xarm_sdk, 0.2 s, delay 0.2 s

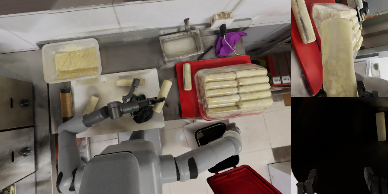R -113 -672 -206, -56 -1 -83, 80 26 -54, 71. L 294 -193 197, 15 -95 -29, -21 -32 93, 43. Camera 246 -100 952, 9 -1 -100, -11 -99 0
right.set_servo_cartesian([-112.9, -671.5, -206.4, -146.6, -7.8, 102.6])
right.set_gripper_position(838)
left.set_servo_cartesian([294.4, -193.3, 197.4, 107.3, -14.3, 4.4])
left.set_gripper_position(504)

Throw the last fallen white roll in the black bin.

right.set_servo_cartesian([-111.7, -617.2, -180.7, -152.7, -16.3, 102.3])
right.set_gripper_position(850)
left.set_servo_cartesian([294.3, -193.3, 197.3, 107.4, -14.3, 4.3])
left.set_gripper_position(452)
